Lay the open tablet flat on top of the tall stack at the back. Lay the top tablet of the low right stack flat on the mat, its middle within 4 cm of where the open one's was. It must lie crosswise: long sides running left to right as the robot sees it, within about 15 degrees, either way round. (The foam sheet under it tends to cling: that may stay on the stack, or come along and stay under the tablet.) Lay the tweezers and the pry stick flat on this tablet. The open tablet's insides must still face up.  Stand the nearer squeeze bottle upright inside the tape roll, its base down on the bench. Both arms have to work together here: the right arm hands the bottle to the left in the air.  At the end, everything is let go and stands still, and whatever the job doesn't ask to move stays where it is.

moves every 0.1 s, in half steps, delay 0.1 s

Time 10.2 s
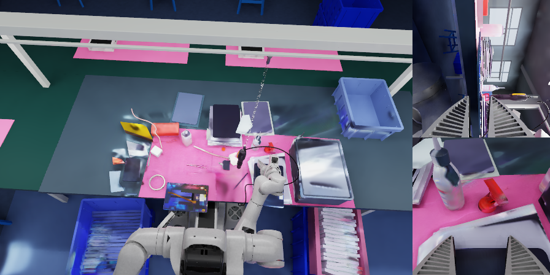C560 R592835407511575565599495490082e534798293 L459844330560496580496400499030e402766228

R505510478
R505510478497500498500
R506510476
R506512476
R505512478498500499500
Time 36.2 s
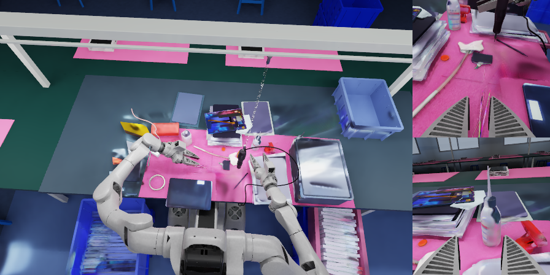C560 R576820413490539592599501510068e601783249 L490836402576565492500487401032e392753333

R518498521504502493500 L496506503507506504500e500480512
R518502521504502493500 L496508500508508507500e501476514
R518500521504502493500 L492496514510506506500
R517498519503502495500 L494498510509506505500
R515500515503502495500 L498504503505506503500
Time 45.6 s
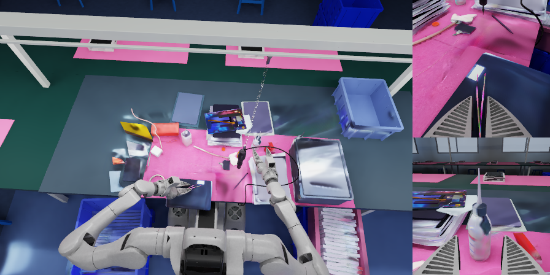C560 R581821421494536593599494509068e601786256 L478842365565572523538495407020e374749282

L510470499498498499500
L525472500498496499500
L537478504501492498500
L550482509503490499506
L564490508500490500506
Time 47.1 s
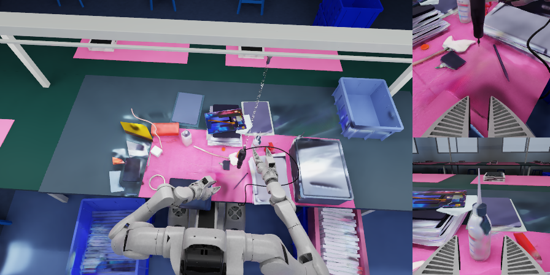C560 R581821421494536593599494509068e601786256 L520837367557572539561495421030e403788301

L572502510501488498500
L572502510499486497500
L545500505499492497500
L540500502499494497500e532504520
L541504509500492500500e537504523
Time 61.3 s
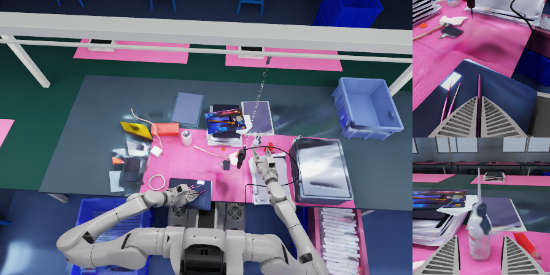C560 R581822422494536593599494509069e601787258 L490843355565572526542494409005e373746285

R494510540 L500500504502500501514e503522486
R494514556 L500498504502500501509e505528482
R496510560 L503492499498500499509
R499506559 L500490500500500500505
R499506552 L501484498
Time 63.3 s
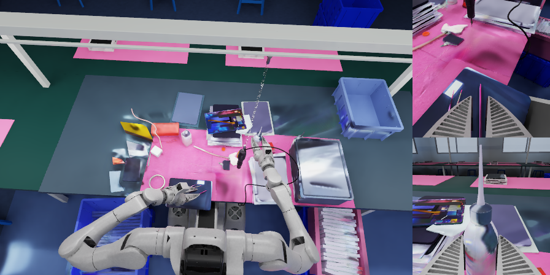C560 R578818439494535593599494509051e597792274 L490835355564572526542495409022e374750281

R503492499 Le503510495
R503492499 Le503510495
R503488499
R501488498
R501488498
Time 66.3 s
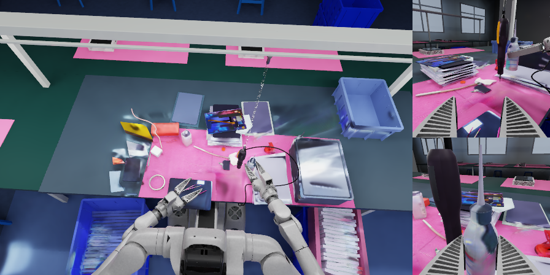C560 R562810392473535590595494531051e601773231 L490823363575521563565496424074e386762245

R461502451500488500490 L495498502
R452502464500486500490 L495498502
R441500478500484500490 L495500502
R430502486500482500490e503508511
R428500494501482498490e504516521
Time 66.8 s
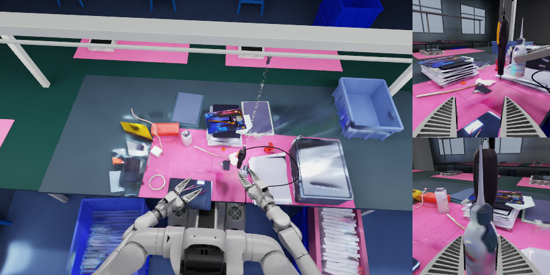C560 R550811382462535585590495542051e601767225 L490822364574521563565496424074e386762245

R429498499501482498490
R429498499501480498490
R429498499503480499490
R429498499503482499490
R431498500504482497490
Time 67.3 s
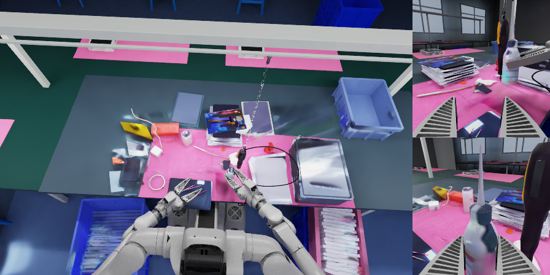C560 R531812380448536578582496557051e604771232 L490822364574521563565496425074e386762245

R431498500504480497490
R432498503504480497490
R434498504502482497490e501530547
R434496504502482497490e497532546
R460492505503490499490
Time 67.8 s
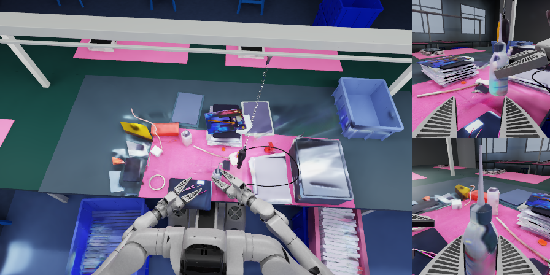C560 R512813378436536568572495569051e606776242 L490822364574521563565496425074e386762245

R468492507505490498490
R458500502503488499490
R461498504503490499490
R478496506504494497490
R484498505504494497490
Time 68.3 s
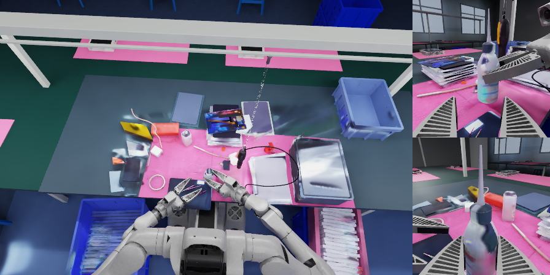C560 R502812378430535563565495576051e605780250 L490822364574521563565496425074e386762245

R478500502501494498490
R480500503501494498490
R484498505
R486498504503496499490
R489500503
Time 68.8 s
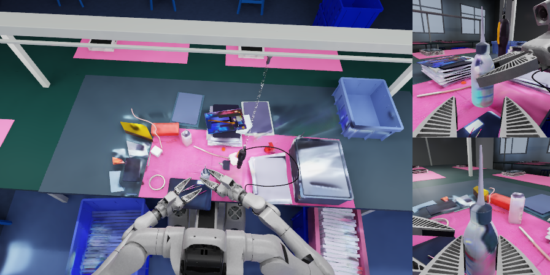C560 R497813377428535559562494578051e605782254 L490822364574521563565496425074e386762245

R492500502
R490500501500496500490
R489500503
R491498504
R495498502
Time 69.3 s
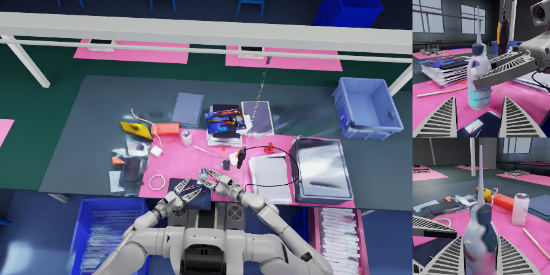C560 R495813377427536558560494580051e605783255 L490822364574521563565496425074e386762245

hold
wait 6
L508502507
L515504515
L526508531
L533510539
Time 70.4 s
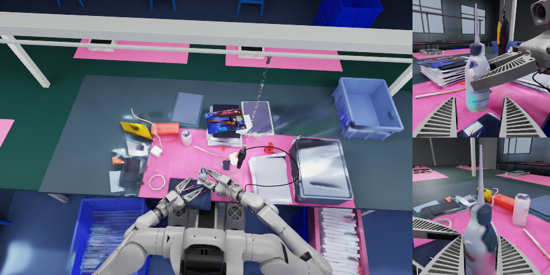C560 R495813378427535558560494580051e604783256 L492823365574521563565496425074e387764246

L522506531
L518504529
L522508526
L520506525
L514504517
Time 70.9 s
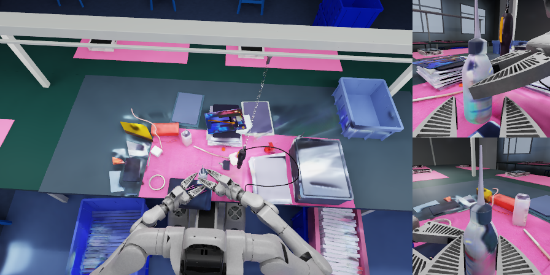C560 R495813378427535558560494580051e604783256 L499825372574521563565496424074e389772252

L511504513
L511504513
L511504513
L509504512
L509504509
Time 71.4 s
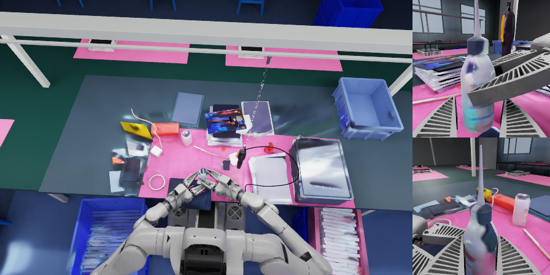C560 R495813378427535558560494580051e604783256 L501825375574521564565496425074e391775255

L507504508
L504504505
L504504505500500500460
L506506506500500500460
L504502505500500500460
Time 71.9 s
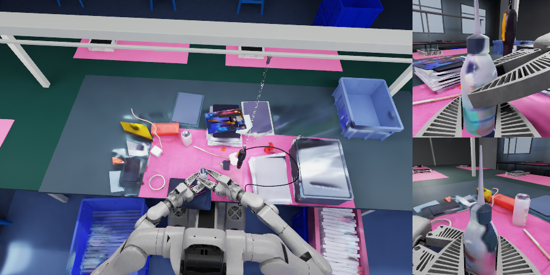C560 R495813378427536558560494580051e604783256 L502826376574521564566496425053e391776256

L503500502500500500460
L504502500500500500460
L504502500500500500460
R497498496
R497498498
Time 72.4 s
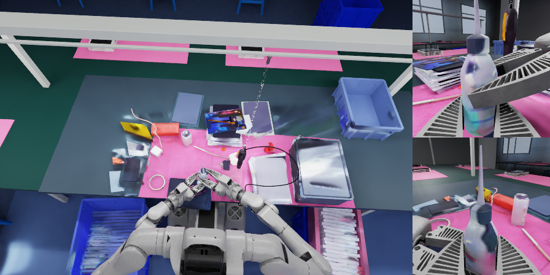C560 R495813378427536558560494579051e604783256 L503826377574520564566497425052e392777256

R497498498
R497498496
R497498496
R497498496
R497498496
R497498496
R497498496500498500514
R497498496
R497498496500498500530
R500500500500500500521
R505500498500500500510
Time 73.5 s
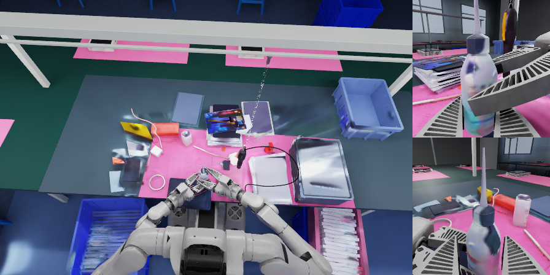C560 R494812377426535558559494580074e605783256 L503826377574520564566497425051e392777256

R509500496
R522498485 L498500499
R533494473
R539496460 L487502499
R541498452 L477502501
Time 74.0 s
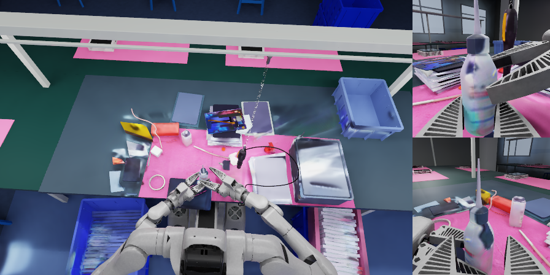C560 R500809375427534558560492580079e607779251 L502826377574521564566497425051e392777256

R541500452 L462502499498498499490
R539502451 L449502497498496499490
R528504463 L441506495498496499490
R518506471 L437508494501496498490
R510504487 L434508495501496498490
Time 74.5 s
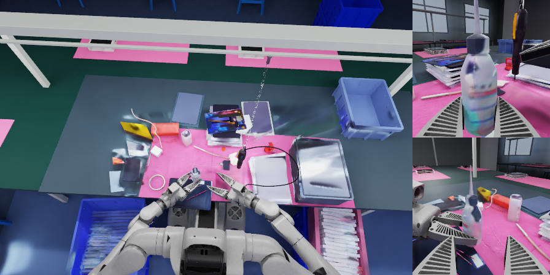C560 R510807367426535558559493580079e610769241 L490827378572521566568497427051e389772254

R502506492 L433506497498496499490
R501504498 L435506498498494499490
L436506496
L434506495501496498490
L433504497500494500490
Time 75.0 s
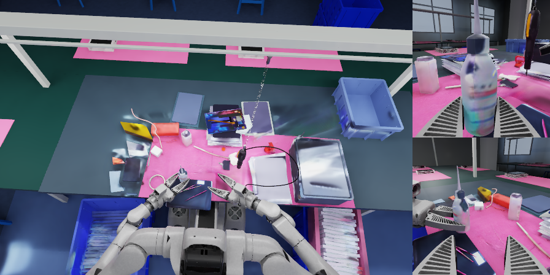C560 R510807366426535558559494580079e610768239 L473829378570521569571497429051e386767250

L432504499498494499490
L435506498499496497490
L434506500501496498490
L431504500500494500490
L432502499
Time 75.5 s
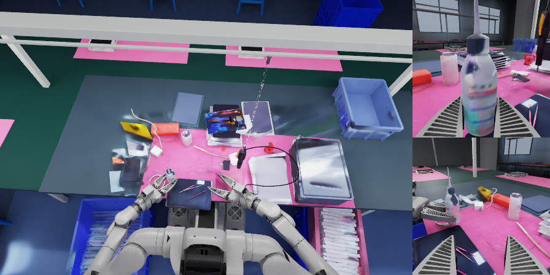C560 R510807366426535558559494580079e610768239 L455831378567521572574496433051e385763248

L433504497500494500490
L436506501
L445506499501496498490
L464500503
L472504505
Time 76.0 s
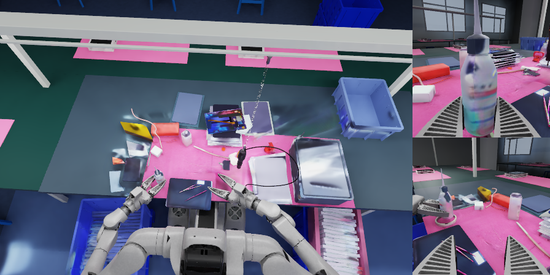C560 R510807366426535558559494580079e610768239 L441833377564522574576496435051e385762247

L475508504503498499490
L479506504
L489506503
L494508503
L494506503
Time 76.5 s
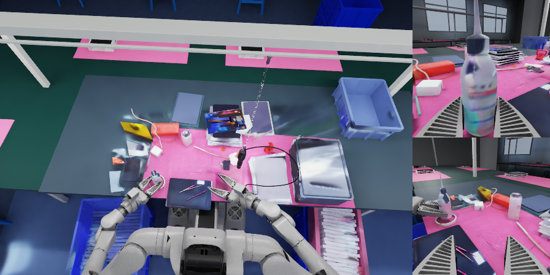C560 R510807366426535558559494580079e610768239 L436837378563521574577496436051e385764248

L495504504
L498504503
L499504502
L499504502
hold
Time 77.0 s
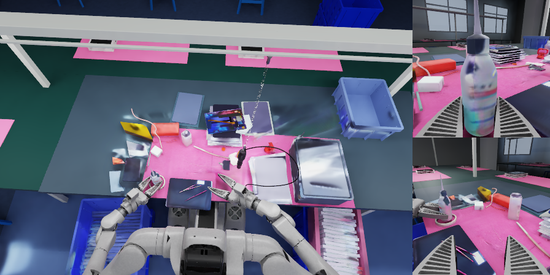C560 R510807366426535558559494580079e610768239 L435839378563521575577496436051e386766250

L500500500
L500500500
hold
L502496501
L502496501
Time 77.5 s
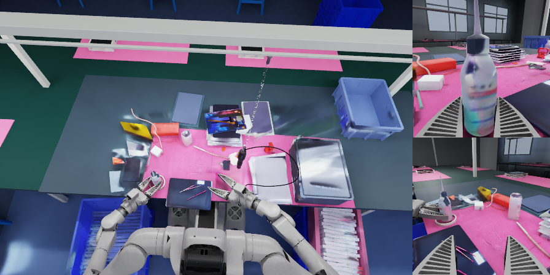C560 R510807366426535558559494580079e610768239 L435840378563521575577496436051e386766250

L502496501
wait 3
L500502500
hold
L500506500
L500508500
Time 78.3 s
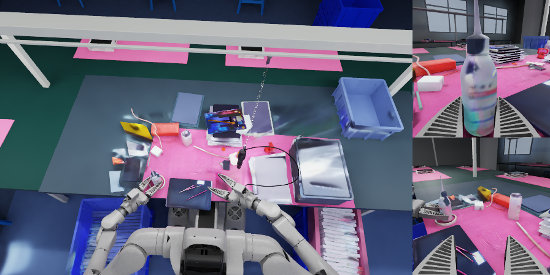C560 R510807366426535558559494580079e610768239 L435840378563520575577496436051e386767250

L500504500500498500514
L500502500500498500513
L498502499500500500528
L498502499498500499520
L493498492498500499510
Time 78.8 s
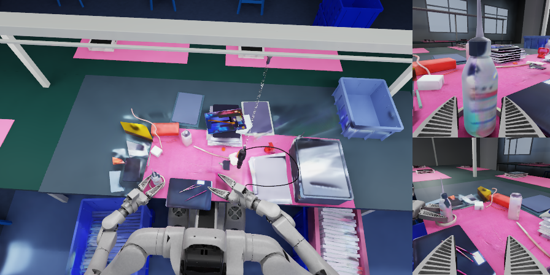C560 R510807366426535558559494580079e610768239 L435841378563520575577497436074e387767250

L487494486
L476490468
L471482458
L481490469
L481478469
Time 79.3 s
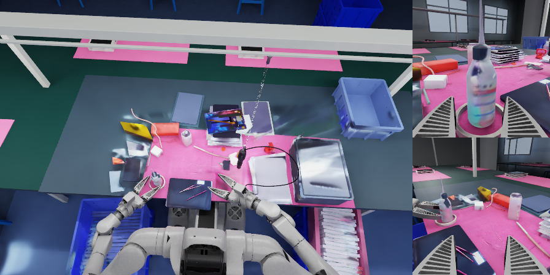C560 R510807366426535558559494580079e610768239 L431838373563521575577496436079e386763246

L470458460
L478462462
L486472472
L494486485
L499498493
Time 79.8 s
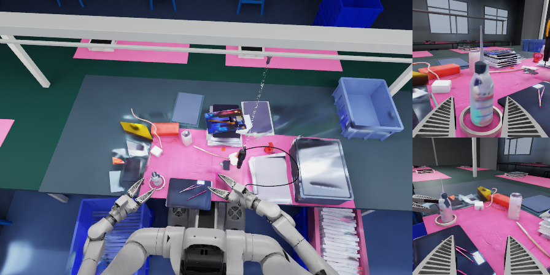C560 R510807366426535558559494580079e610768239 L425830366563520575577497437079e385755241

hold
hold
hold
hold
hold
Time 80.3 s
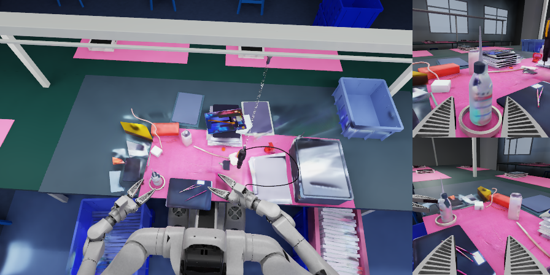C560 R510807366426535558559494580079e610768239 L425829365563521575577496436079e384754240

hold
hold
hold
hold
hold
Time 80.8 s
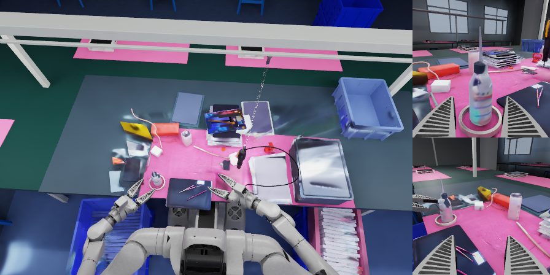C560 R510807366426535558559494580079e610768239 L425829365563521575577496436079e384754240

hold
hold
hold
hold
hold
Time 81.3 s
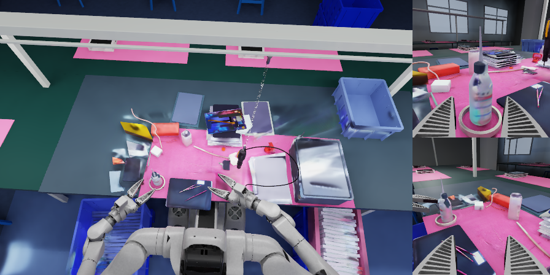C560 R510807366426535558559494580079e610768239 L425829365563521575577496436079e384754240

done
